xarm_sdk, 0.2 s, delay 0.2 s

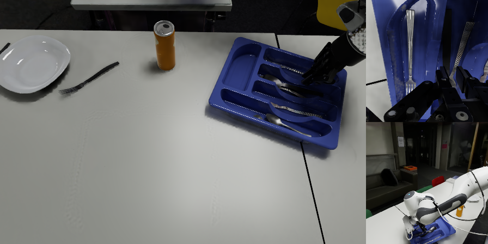R 520 455 62, -10 -25 -96, 95 -31 -2, 19. Camera 927 94 596, -45 1 -89, 0 100 1
arm.set_servo_cartesian([519.6, 455.1, 62.3, -178.8, 15.5, 72.0])
arm.set_gripper_position(187)

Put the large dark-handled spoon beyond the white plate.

arm.set_servo_cartesian([517.4, 447.0, 26.6, -179.0, 15.0, 72.3])
arm.set_gripper_position(191)
